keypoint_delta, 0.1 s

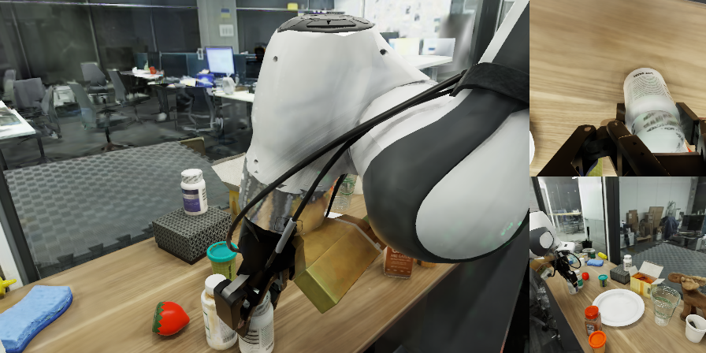R -24 320 339, -20 96 17, -65 0 -76, 47. Camera 376, -1 37 93, 100 4 0

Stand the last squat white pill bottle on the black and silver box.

R508465498475499468527500530
